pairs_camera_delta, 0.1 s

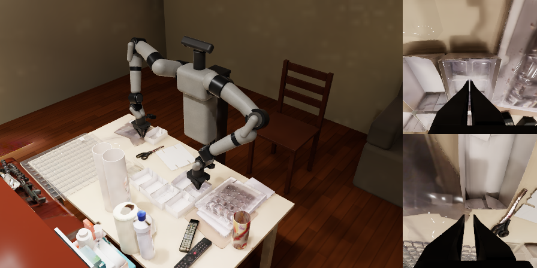R -352 8 2113, 0 82 57, 80 35 -49, 17. L -14 268 1768, 1 82 57, 76 36 -54, 2. Base. Camera 1254, 0 -83 -56

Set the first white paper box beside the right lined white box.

R: position x=+4 y=-6 z=+2 rotation rx=+0.2 ry=+0.2 rz=-0.2 grip=+4 | L: position x=+0 y=+0 z=+0 rotation rx=-0.1 ry=+0.0 rz=+0.0 grip=-1 | base forward=+0 left=+0 turn_left=+0.0
